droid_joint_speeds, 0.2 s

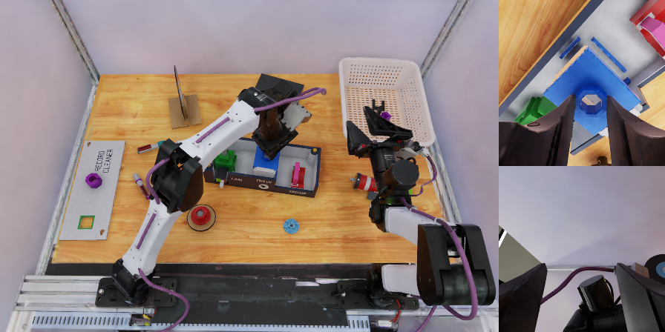R joints 1 74 18 67 -5 107, 371 -252 271, 98 10 18, 15 30 -94, 71. L joints -42 135 128 -64 6 12, 374 -35 108, 18 -29 -94, -82 -58 2, 32. Camera -171 17 974, 50 1 -87, 1 -100 0

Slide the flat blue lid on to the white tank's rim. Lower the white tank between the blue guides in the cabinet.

[0.00, 0.00, 0.00, 0.00, 0.00, 0.00, 0.16, 0.00, -0.04, -0.24, 0.19, -0.01, 0.00, 1.00]
